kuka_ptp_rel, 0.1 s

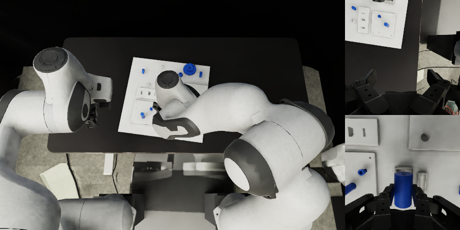R joints 8 15 24 -140 -13 153 6, 403 23 76, 0 0 -100, -13 -99 0, 31. L joints 1 -42 0 -153 0 112 45, 329 255 327, 0 -1 -100, -100 -2 0, 85. Camera 62 6 1108, 31 0 -95, 0 -100 0

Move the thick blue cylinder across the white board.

R: PTP_REL {A1 0.13, A2 0.47, A3 -0.31, A4 0.02, A5 -0.46, A6 0.37, A7 0.25}
R: GRIP(0.4)
